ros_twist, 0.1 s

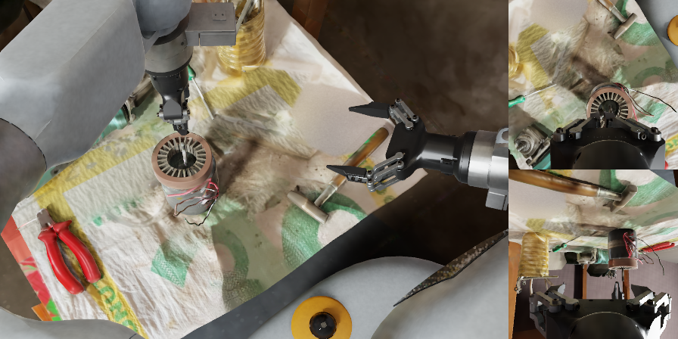R 361 -147 170, 81 50 -31, -52 85 0, 101. L 508 25 166, -1 -2 -100, -84 54 0, 8. Camera 61 227 962, 37 -27 -89, -60 -80 0

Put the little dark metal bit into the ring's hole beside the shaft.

right_twist: {linear: {x: 0.000, y: 0.000, z: 0.000}, angular: {x: 0.00, y: 0.00, z: 0.00}}
right_gripper: {position: 0.102}
left_twist: {linear: {x: 0.002, y: 0.055, z: 0.003}, angular: {x: 0.02, y: -0.03, z: -0.02}}
left_gripper: {position: 0.000}
